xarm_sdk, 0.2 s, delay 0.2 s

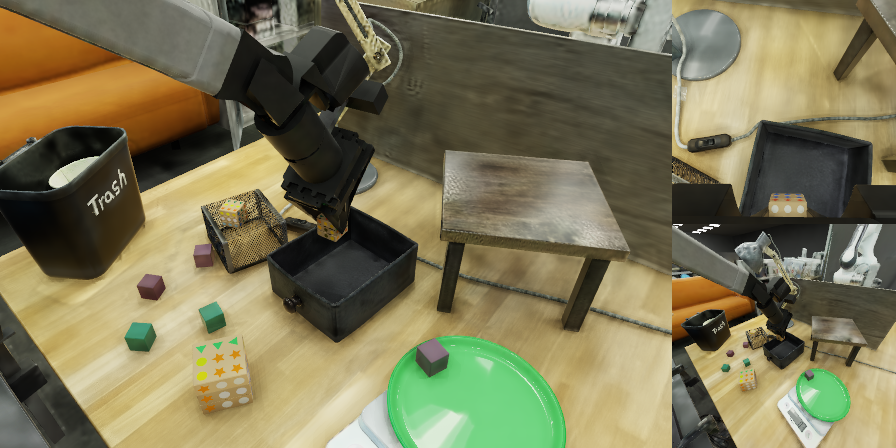R 505 -94 109, 58 4 -82, 7 -100 0, 26. Camera 143 -405 468, 61 51 -60, 63 -78 -2
arm.set_servo_cartesian([504.6, -94.1, 109.3, 179.8, -35.2, 4.4])
arm.set_gripper_position(304)

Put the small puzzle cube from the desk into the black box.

arm.set_servo_cartesian([548.3, -117.1, 42.5, 180.0, -34.4, -7.1])
arm.set_gripper_position(149)
